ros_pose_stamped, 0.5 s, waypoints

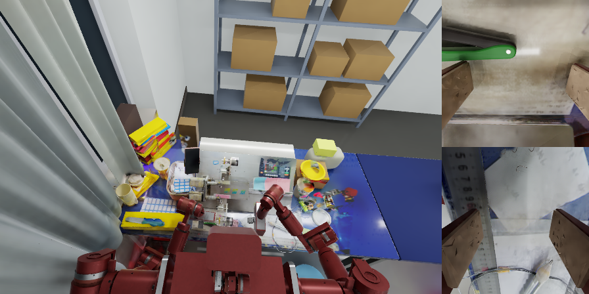R 338 -167 56, 0 1 -100, 100 -6 0, 49. L 375 119 22, 24 -2 -97, 8 100 0, 70. Camera -66 37 1179, 64 0 -77, 4 -100 3
right_pose: {position: {x: 0.3381, y: -0.1670, z: 0.0562}, orientation: {x: -0.729, y: -0.684, z: -0.003, w: 0.001}}
right_gripper: {position: 0.0491}
left_pose: {position: {x: 0.3751, y: 0.1188, z: 0.0217}, orientation: {x: 0.038, y: 0.992, z: -0.003, w: 0.119}}
left_gripper: {position: 0.0702}

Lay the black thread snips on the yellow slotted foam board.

right_pose: {position: {x: 0.3381, y: -0.1670, z: 0.0562}, orientation: {x: -0.729, y: -0.684, z: -0.004, w: 0.000}}
right_gripper: {position: 0.0479}
left_pose: {position: {x: 0.3624, y: 0.1029, z: 0.0421}, orientation: {x: 0.269, y: 0.959, z: 0.006, w: 0.087}}
left_gripper: {position: 0.0629}
